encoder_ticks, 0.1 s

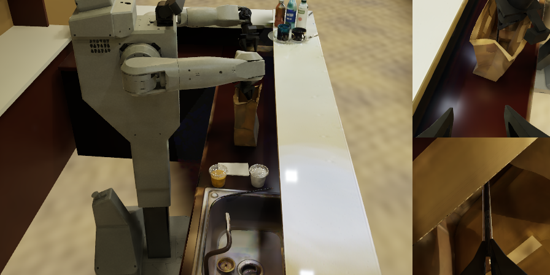R joints -89 8 111 78 -17 -54 58, 489 274 400, 21 -5 -98, 84 53 16, 5. L joints 20 78 -19 -81 34 0 88, 524 521 547, 9 -70 -71, -99 -12 0, 50. Torso joints -199. Base. Head -6 57. Camera 155 -1655 1495, 5 82 -56, 100 -6 0
1031,2134,3314,2941,1851,1433,2702,5,2273,2941,1831,1128,2433,2053,3047,50,-199,0,0,2048,1980,2702

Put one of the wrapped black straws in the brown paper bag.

1031,2135,3314,2940,1853,1431,2703,2,2273,2941,1831,1128,2433,2053,3047,50,-199,0,0,2048,1980,2702
